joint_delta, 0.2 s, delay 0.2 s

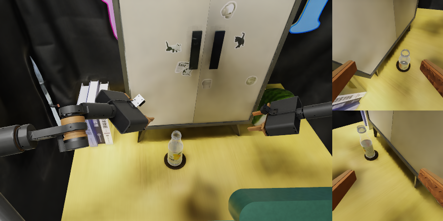R joints 47 91 82 104 86 51 -138, 495 -182 292, 37 69 -63, 89 -46 2, 72. L joints -27 43 4 -125 -78 52 -34, 477 214 370, 59 -53 -61, -76 -62 -19, 72. Camera -65 163 927, 70 -3 -72, -3 -100 1

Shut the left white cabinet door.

done
